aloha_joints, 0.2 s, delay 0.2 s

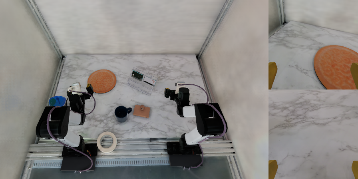R joints 4 89 21 39 2 4, 376 -296 71, 87 0 -49, -3 -100 -4, 93. L joints 1 89 12 67 -9 -9, 370 330 128, 97 15 -17, 18 -97 14, 93. Camera -160 16 970, 51 -3 -86, -2 -100 2
[0.021, 1.553, 0.217, 1.177, -0.149, -0.153, 1.00, 0.068, 1.557, 0.366, 0.689, 0.032, 0.068, 1.00]

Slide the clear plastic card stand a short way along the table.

[0.021, 1.553, 0.217, 1.177, -0.149, -0.153, 1.00, 0.066, 1.529, 0.447, 0.532, -0.042, 0.005, 0.35]
